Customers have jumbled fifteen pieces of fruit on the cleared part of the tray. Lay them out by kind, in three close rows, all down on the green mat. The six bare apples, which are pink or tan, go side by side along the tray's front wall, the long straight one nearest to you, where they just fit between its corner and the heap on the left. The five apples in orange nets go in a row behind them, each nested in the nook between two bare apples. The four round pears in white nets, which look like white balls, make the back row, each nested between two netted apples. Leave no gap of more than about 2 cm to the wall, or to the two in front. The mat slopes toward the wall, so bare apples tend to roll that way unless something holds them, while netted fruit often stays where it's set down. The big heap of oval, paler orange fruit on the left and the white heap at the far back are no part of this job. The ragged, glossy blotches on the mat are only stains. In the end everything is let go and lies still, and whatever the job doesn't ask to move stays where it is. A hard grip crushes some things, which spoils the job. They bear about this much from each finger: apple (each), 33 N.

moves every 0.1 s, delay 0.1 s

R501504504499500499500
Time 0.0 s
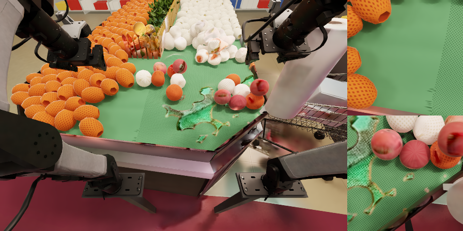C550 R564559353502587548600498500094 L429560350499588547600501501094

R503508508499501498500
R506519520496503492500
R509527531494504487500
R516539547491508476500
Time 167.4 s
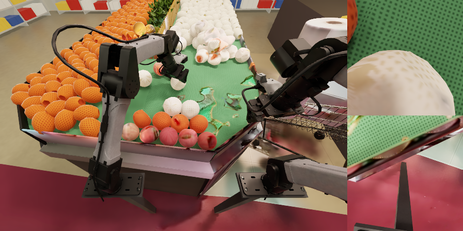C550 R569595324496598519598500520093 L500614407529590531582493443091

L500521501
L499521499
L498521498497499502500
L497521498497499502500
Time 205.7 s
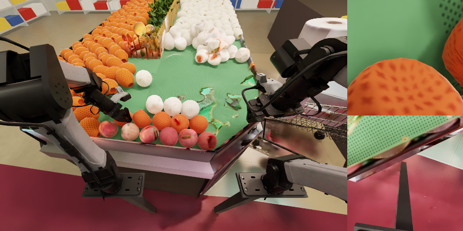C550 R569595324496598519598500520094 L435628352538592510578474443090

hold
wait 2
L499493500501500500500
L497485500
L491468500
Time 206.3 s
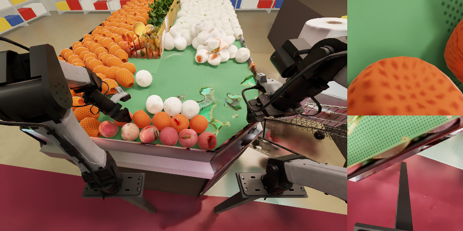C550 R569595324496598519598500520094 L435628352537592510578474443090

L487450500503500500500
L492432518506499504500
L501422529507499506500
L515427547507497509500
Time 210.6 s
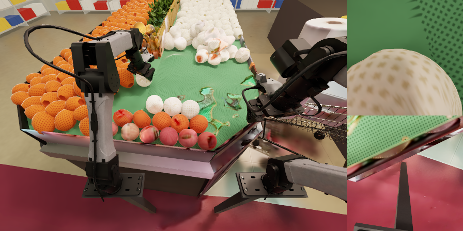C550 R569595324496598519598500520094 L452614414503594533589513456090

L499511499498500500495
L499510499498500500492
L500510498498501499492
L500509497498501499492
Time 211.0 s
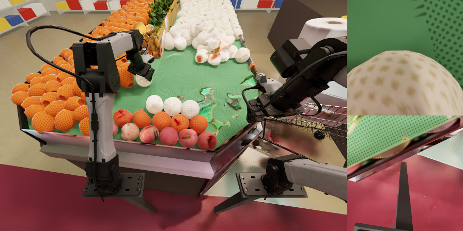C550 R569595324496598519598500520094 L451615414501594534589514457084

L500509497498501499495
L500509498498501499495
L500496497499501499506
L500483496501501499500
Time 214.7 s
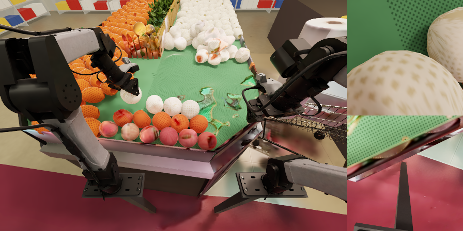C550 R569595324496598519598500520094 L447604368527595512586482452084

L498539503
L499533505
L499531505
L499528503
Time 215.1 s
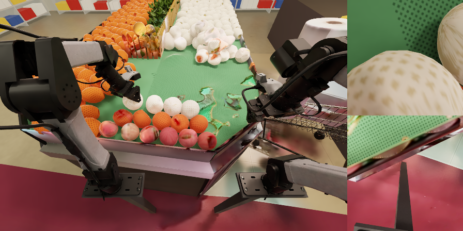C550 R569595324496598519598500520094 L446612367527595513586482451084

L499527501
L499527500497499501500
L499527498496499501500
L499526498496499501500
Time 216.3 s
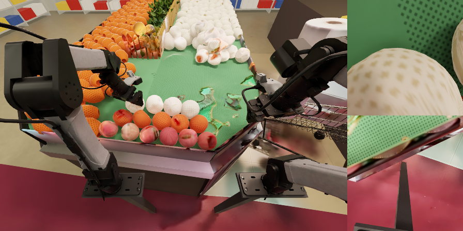C550 R569595324496598519598500520094 L447619368528595514585482451093

L498503499
L498501499
L498500499
L498500499
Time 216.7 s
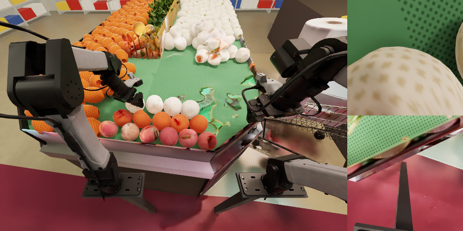C550 R569595324496598519598500520094 L447621368528595513585481452093

L498500499
L498500499
L498500499
hold
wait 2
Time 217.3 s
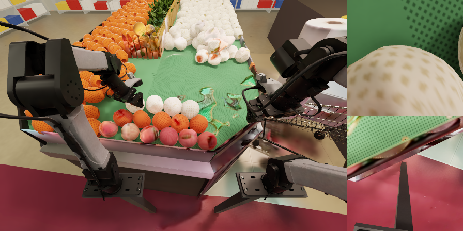C550 R569595324496598519598500520094 L446621368527595513586482452093

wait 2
L499491499
L497483499501500500500
L493464499
L489445498503499500500
L476428490505490502500
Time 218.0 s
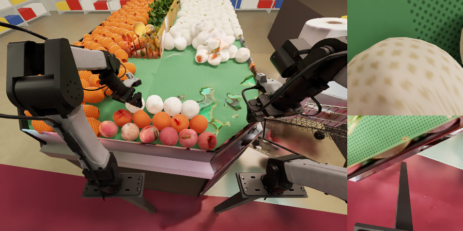C550 R569595324496598519598500520094 L445618368527596512587481454093

L464421478505482504500
L450429461502470505500
L441438453500462506500
L436451447499456507500
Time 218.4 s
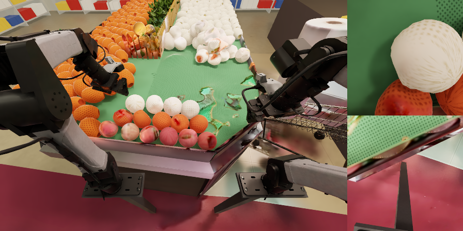C550 R569595324496598519598500520094 L434599365521595523594487467093

L433457447499453507500
L433464448500455507500
L432468450500457507500
L441474457500466507500
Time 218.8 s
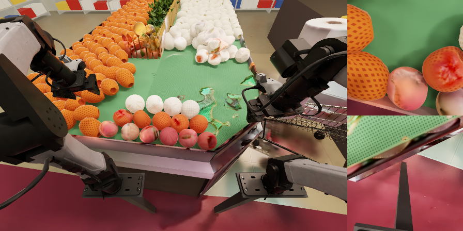C550 R569595324496598519598500520094 L409586347500596528597494521093

L450479464500475506500
L466484475501485505500
L477487483501491504500
L489488492501497503500
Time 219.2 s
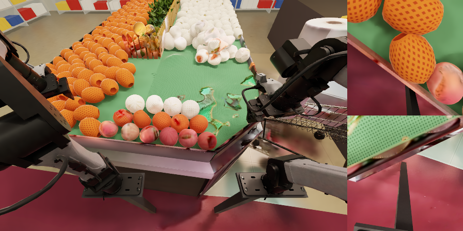C550 R569595324496598519598500520094 L392584335489596525587498549093

L495488498501500503500
L498488500501502503500
L498489501501502503500
L499490501501502503500
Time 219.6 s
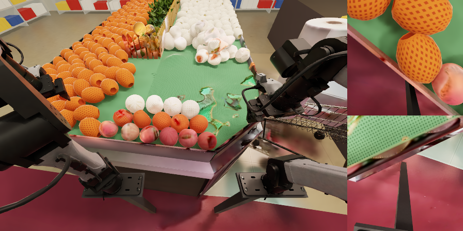C550 R569595324496598519598500520094 L391583334488596525586498552093

L498490501501502503500
L499492500501502502500
L500495500
L501497499
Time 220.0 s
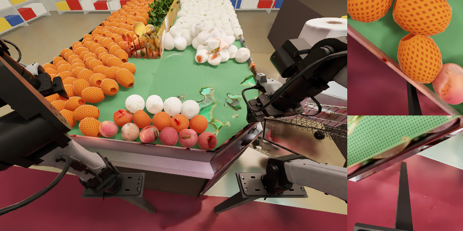C550 R569595324496598519598500520094 L390581334487596525586499551093

L500498500
L500498500
hold
hold
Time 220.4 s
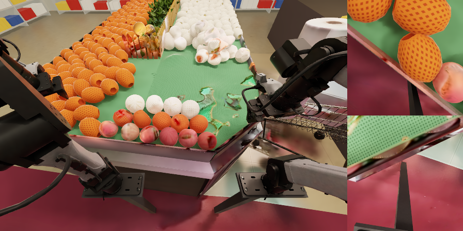C550 R569595324496598519598500520094 L391581334487596525587499550093

hold
hold
hold
hold
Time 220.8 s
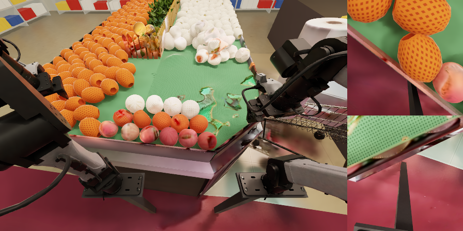C550 R569595324496598519598500520094 L391581334487596525587499550093

hold
hold
hold
hold
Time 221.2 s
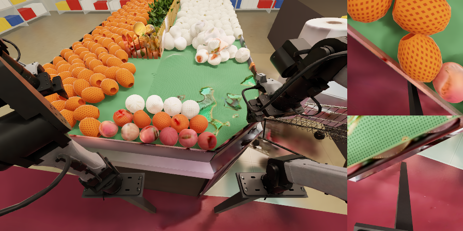C550 R569595324496598519598500520094 L391581334487596525587499550093

hold
hold
hold
hold
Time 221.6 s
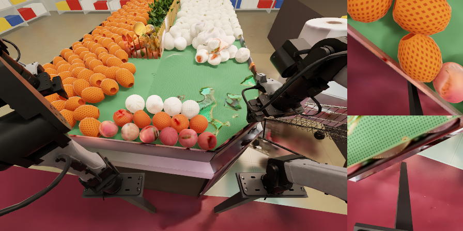C550 R569595324496598519598500520094 L391581334487596525587499550093

done
